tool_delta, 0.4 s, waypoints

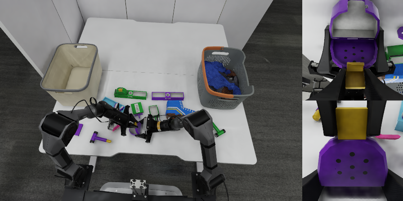R -51 956 365, -86 50 7, 8 0 100, 73. L -64 883 365, 68 73 -4, 6 0 100, 22. Camera 973, 2 86 51, 100 -2 0

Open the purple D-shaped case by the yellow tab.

R501498503502500499484 L471499522501494500495
